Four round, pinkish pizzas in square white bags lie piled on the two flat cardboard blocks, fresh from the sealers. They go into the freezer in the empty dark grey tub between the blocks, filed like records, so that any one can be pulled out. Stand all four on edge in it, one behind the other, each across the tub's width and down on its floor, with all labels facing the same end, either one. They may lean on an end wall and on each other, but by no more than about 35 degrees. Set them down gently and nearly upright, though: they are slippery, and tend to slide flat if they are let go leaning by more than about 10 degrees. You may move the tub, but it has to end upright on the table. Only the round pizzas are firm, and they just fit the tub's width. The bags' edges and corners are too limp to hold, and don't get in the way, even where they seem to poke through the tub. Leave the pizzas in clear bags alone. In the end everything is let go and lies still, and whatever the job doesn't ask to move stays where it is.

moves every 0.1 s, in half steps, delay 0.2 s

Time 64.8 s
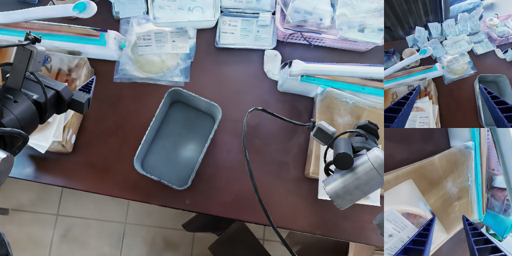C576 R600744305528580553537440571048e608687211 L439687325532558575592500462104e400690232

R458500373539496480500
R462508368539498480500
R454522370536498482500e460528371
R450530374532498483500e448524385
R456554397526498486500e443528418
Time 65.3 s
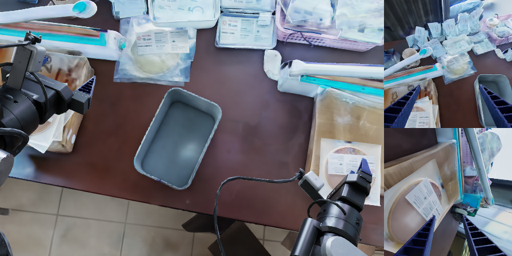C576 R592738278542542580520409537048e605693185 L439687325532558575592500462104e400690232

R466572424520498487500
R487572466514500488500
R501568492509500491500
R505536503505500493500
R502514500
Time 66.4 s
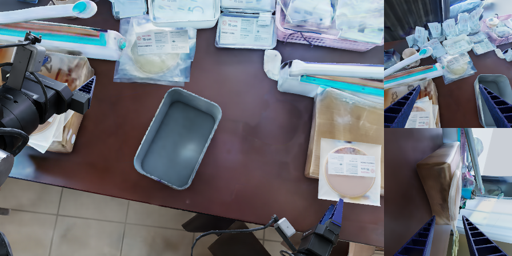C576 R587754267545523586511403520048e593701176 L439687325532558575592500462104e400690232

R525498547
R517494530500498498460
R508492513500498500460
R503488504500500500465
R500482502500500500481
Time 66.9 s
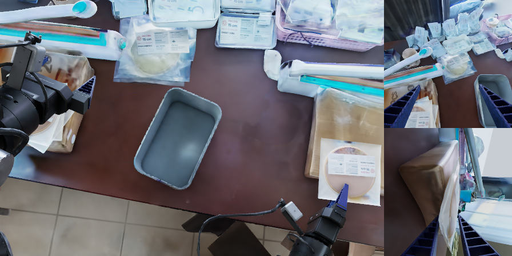C576 R592753275545523586511403520019e595700180 L439687325532558575592500462104e400690232

R500476500500500500482
R502474498498500500483
R494470503499492508484
R485466510500482516485
R458460529495474523486
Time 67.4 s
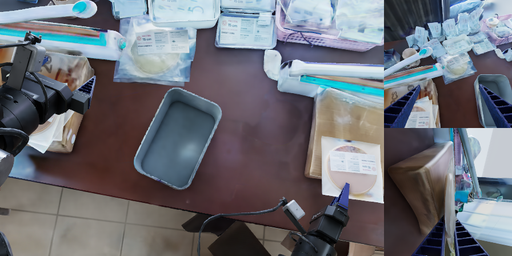C576 R591747276542524587512403521014e599697180 L439687325532558575592500462104e400690232

R434454547492470529486
R412450560491472532490
R404454561486474528490
R395456557486478528490
R401458552486482524490
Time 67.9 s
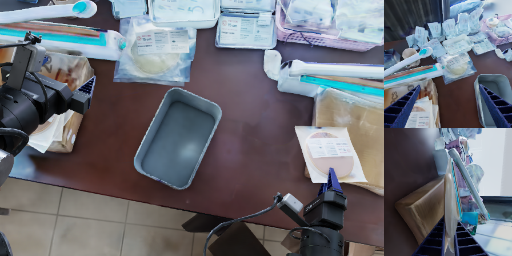C576 R571738288510543590531413538014e608690188 L439687325532558575592500462104e400690232

R398462546483484523490
R397460542481486521490
R390462535479488519490
R386460534479488519490
R381462526477488520490
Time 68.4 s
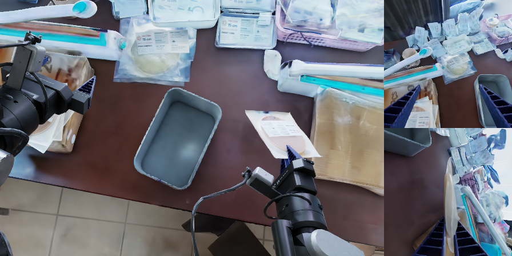C576 R547732296491559580540429557014e603693207 L439687325532558575592500462104e400690232

R386466520474490516490
R384470510474490516490
R383474504474490516490
R386484495474492514490
R387488489474492512490
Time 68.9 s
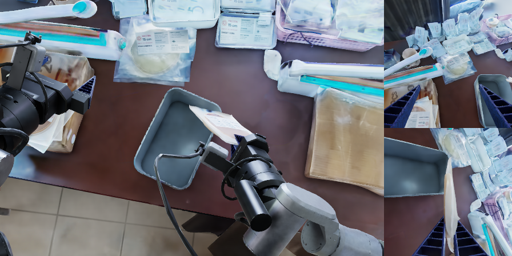C576 R512725298471576558543456579013e583695232 L439687325532558575592500462104e400690232

R403494485477492510490
R419498486483494509490e458472543
R441504487487496506490e481468537
R454504491490494503490
R475502494494498503490
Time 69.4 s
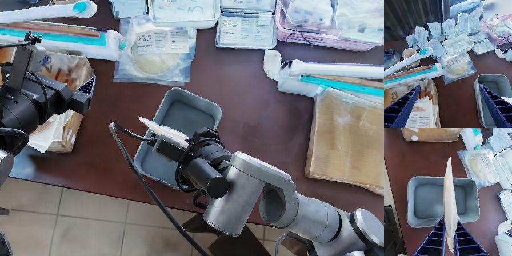C576 R490725294462582542541474587013e569692243 L439687325532558575592500462104e400690232

R492500499e503492508
Re509492507
hold
hold
hold
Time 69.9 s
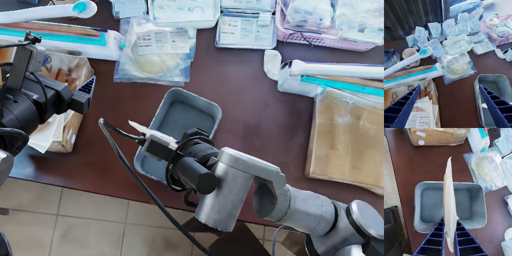C576 R488725293461583541541476588014e568690245 L439687325532558575592500462104e400690232

R494508487498498502490
R490518473494498503490
R486536460490500503490e513502494
R483546452491500505490e517504493
R487554457492498503490
R486560460492498503490
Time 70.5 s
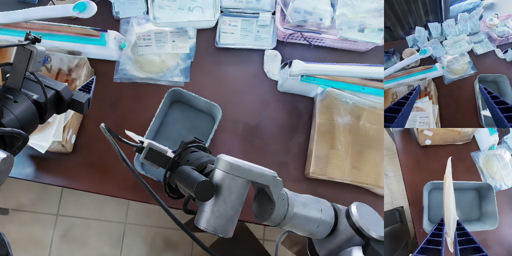C576 R485731287458583536542482589015e568692243 L439687325532558575592500462104e400690232

R489558469
R490552475
R494540485
R496532488e506500499
R499520494e507494505
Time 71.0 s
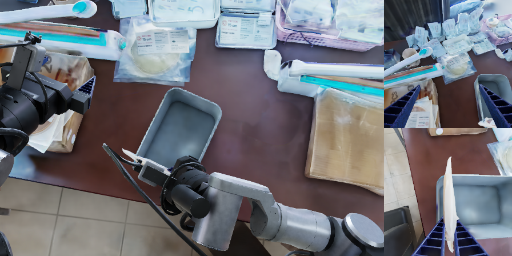C576 R482745280457584533541485590015e570696239 L439687325532558575592500462104e400690232

R502514500
R500506500
hold
hold
hold
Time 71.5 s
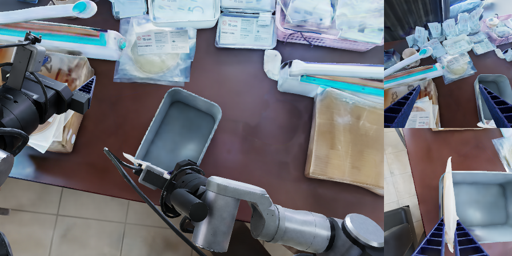C576 R483747279457584533541485590015e571696239 L439687325532558575592500462104e399689232

R500500498498500500514 L490512498498504510460
R500500498498500500506 L477524495495510519460
L463540494488514530461
R502500500 L454550491486518539480
R504494497 L448554490484522543493
R505488493e510488511 L444558488483522545500e465448493
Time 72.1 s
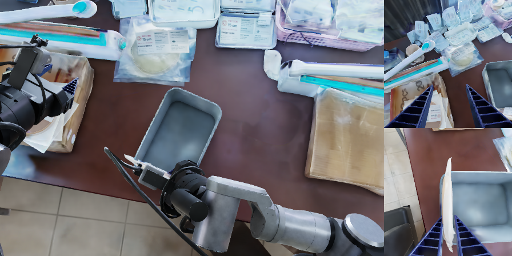C576 R482747279457584533541486590020e571695239 L432694324526568569586516451051e395684232

R510474484e516486510 L444560488483522545500e467448495
R515466478 L446562488483524545500
R516458475 L444560488485522545500
R521452479 L442558489485522545500
R545454491505492493500 L444558488482522543500
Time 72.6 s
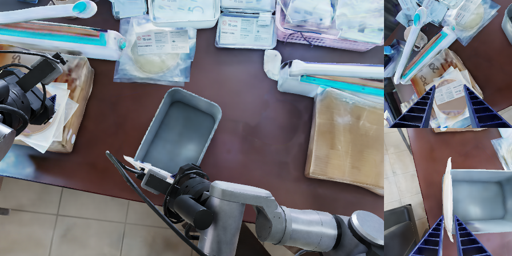C576 R486741275457584533541486590020e575693240 L417709322506584554561540431050e389674232

R569460504512488484500 L446556490484522543500
R595472524515488479529 L452546491487520536500
R608480534515484478529 L460540490487518532500e495480507
R618486543513486478516e586442493 L469530495489512524500
R614486543513488480500 L477524495493510517500
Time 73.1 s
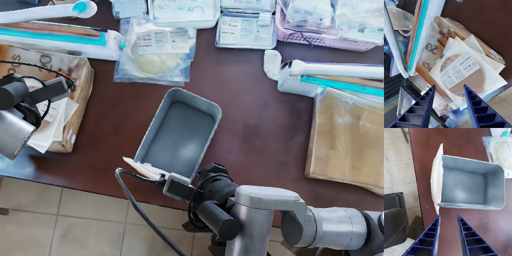C576 R509732279467587537527471592047e589683240 L403723319483589543528546416050e387669233

R618488545515488478500 L488510498497504509500
R616488541513488478500 L496502501
R615488539511490478500
R615488537513490478500
R617488537513488478500
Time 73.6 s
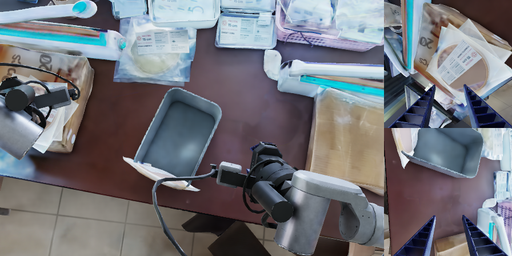C576 R536729289479587544511457590048e607670234 L401725319479589541523545414050e387667234

R617488535511488478500
R602488531509492482500
R587490525508494485500e526476460
R566494518504496487500e516486471
R553496514502498490500
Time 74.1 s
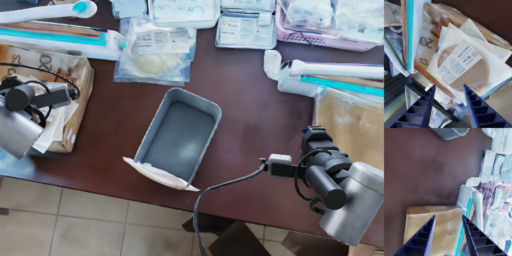C576 R564725298490585551492448585048e618659223 L401725319479589541523546414050e387667234

R528498508
R508502501
hold
hold
L502508524502500502500
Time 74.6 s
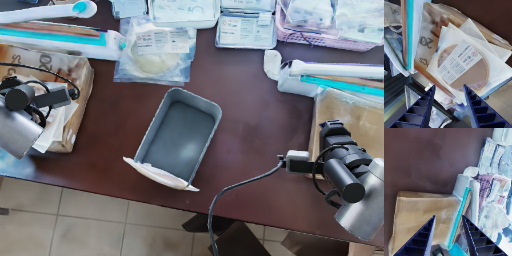C576 R570725300494585553489447584048e620657220 L401725319479589541523546414050e388669236

L503514548
L510528579506502501500
L510534602509502503500
L510544592508502501500
L508546582508500501500
L503542544
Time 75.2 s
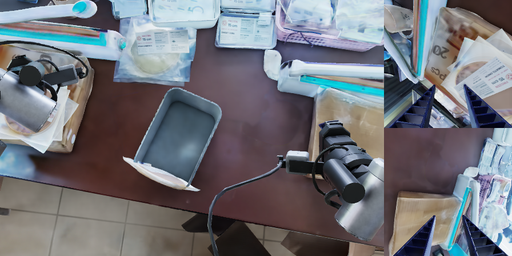C576 R570725300493585552489447584048e620657220 L402732339477585548521552417050e395674245

L500534516
L496518488
L501506469
L497498454
L495500442
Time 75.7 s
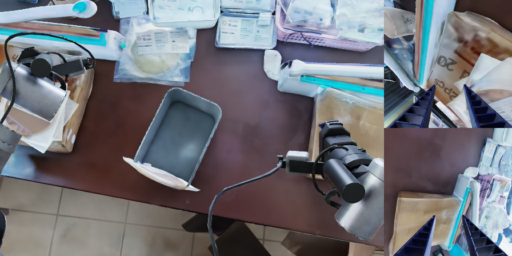C576 R570725300493585552489447584048e620657220 L402738341476584549521553418050e398677246

L496502450
L498502462
L503476469509502503500
L508452472519504505500
L512452446534506511500
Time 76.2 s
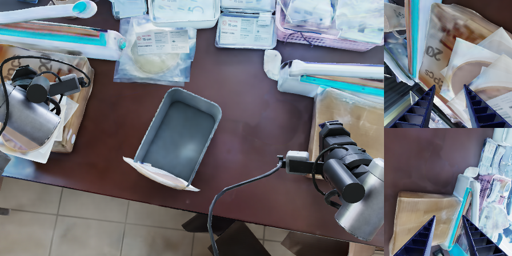C576 R570725300493585552489447584048e620657220 L400736331475583551521556420050e392676235

L509466414545506513500
L514492379543508514500e472498346
L510498367545508513500e498508328
L516516366536508511500
L516524368534504509500e555524328
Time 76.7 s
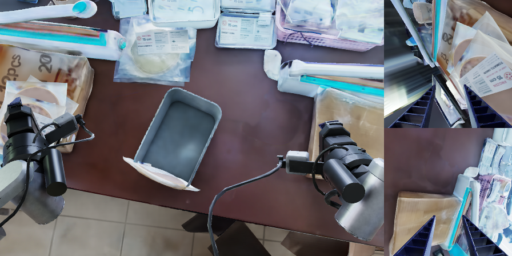C576 R570725300493585552489447584048e620657220 L401726308469549581507587450050e389676204

L516546394529504508500e572536360
L515568415526502508500e579542395
L505578451517502507500e561546450
L496576484509502505500
L494540501
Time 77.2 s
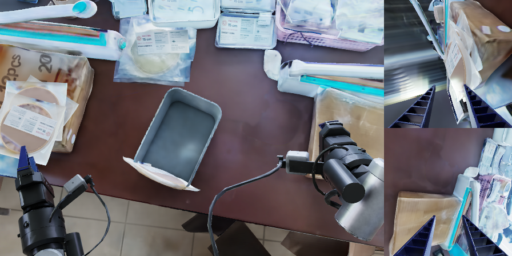C576 R570725300493585552489447584048e620657220 L404736290469526592500596473050e398683179

L498516500
L502500500
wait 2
L496500517
L491500534
L485498545
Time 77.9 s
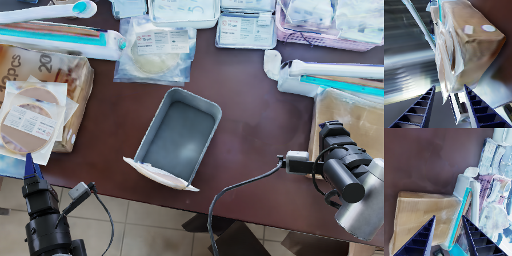C576 R570725300493585552489447584048e620657220 L403741291469524592499597474050e402688180

L483498547
L489494532500500502460
L495492517502500502460
L499488506500500500464
L500480502500500500481
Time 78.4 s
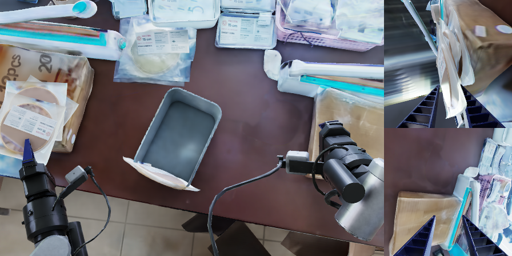C576 R570725300493585552489447584048e620657220 L400740300469524592498597475019e400689185

L500474500500500500483
L500474498500498500484
L512466510496504499485
L521462521492512499486
L547460539488516500490
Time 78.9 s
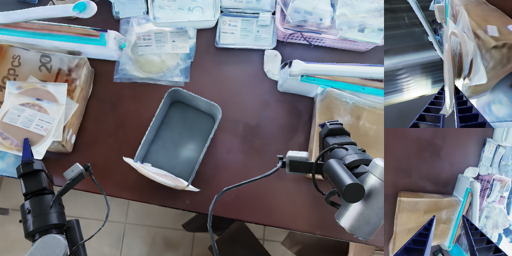C576 R570725300493585552489447584048e620657220 L402734301471527592498596472015e397687188

L566468551484518500490
L588468557484520498490
L593476554480518499490
L601478549476520500490
L602478543476522500490
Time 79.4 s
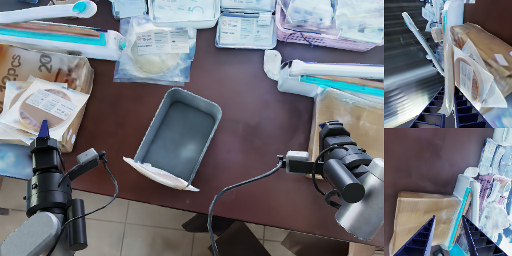C576 R570725300493585552489447584048e620657220 L421729312485545588493589454014e392684204

L604478531473522498490
L602478521471520498490
L604476508469522499490
L607478496467524499490
L608480479465524499490
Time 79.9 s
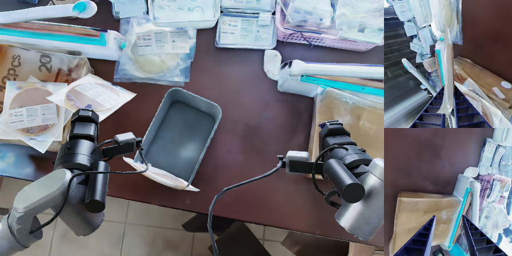C576 R570725300493585552489447584048e620657220 L447726316501569572483571432014e395684230

L606482468461524498490
L600486452461524496490
L592488443463524496490
L578492441467520497490e536470561
L564494446471516496490e524462553
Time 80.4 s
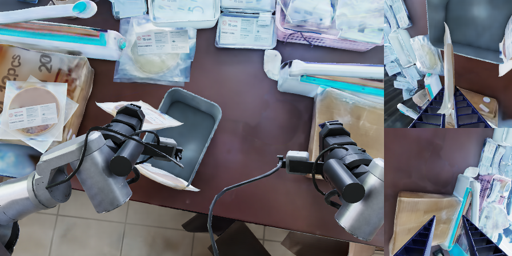C576 R570725300493585552489447584048e620657220 L471724305515589543469546417014e406683250

L542496457480514499490
L533500465484510498490
L517500481491504497490e502484514
L505500495e493482507
hold
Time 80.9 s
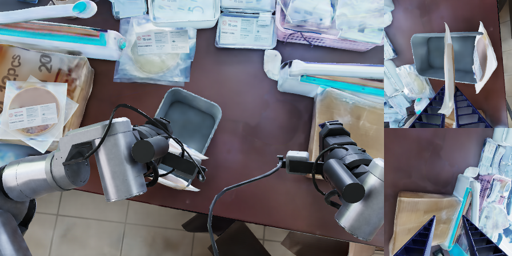C576 R570725300493585552489447584048e620657220 L482724294521595524461531413014e412679259

hold
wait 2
L496514486491500505490
L492530473479500509490
L491554471477500510490e506488511
L492572477479502509490e501488508
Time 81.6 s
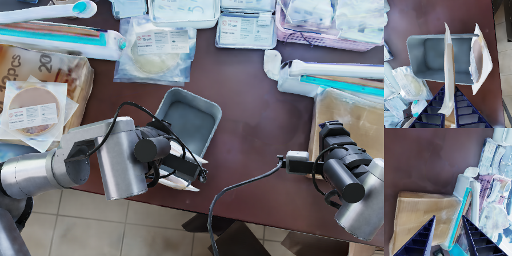C576 R570725300493585552489447584048e620657220 L481727291518597518460523411014e412677260

L487572482485500508490
L492566485491500505490
L496552488494500503490
L497538492e496496501
L497524496e495488505
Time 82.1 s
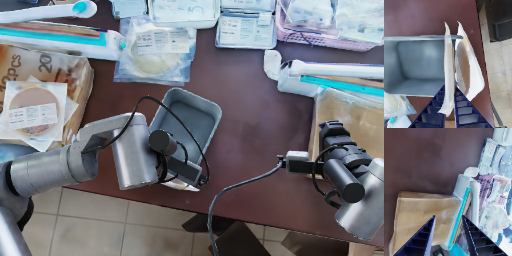C576 R570725300493585552489447584048e620657220 L480743287513599506459511409014e413678260

L496514499
L500506500
hold
hold
hold
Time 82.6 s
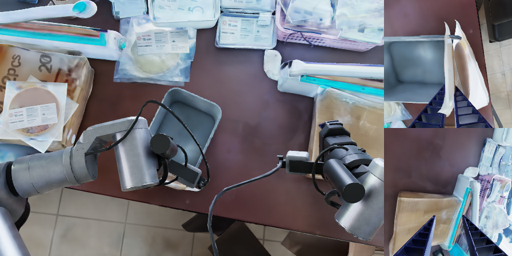C576 R570725300493585552489447584048e620657220 L480746286513599506459511409016e412678260

L500500500500500500514
L500500500500500500507
hold
L500500498
L497492496
L495486495e493480509
L493470495e489470510
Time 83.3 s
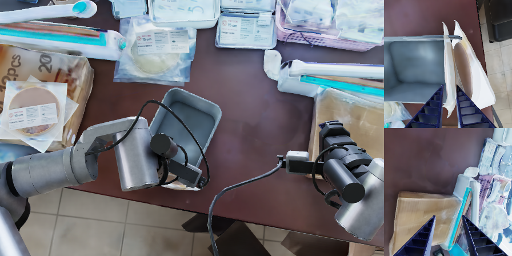C576 R570725300493585552489447584048e620657220 L479746286513599506459511409021e411676260

L491460493
L491448493
L491442495
L467450511507490503500
L441460523511480504500e458446488
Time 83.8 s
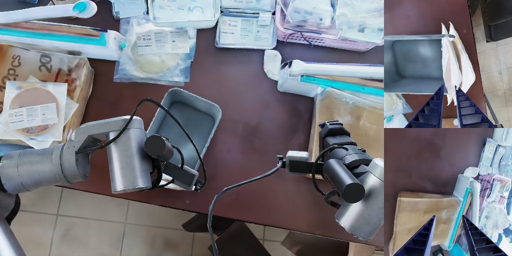C576 R570725300493585552489447584048e620657220 L476735284512599506460511409021e406669260

L412478536513476506529e441442473
L397492544513474508529
L390500547513472508516
L390500549515472508500
L386500548515470508500
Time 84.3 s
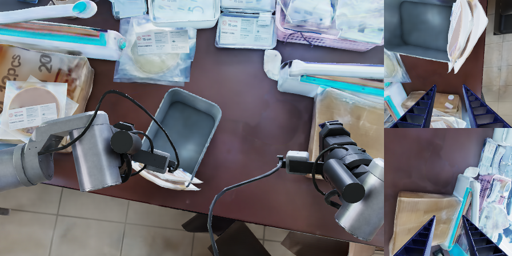C576 R570725300493585552489447584048e620657220 L455731293504598518479519404049e397659254

L388500548515470508500
L386498550515470508500
L386498548515472506500
L388496548515472506500
L390494545517470507500e486486472
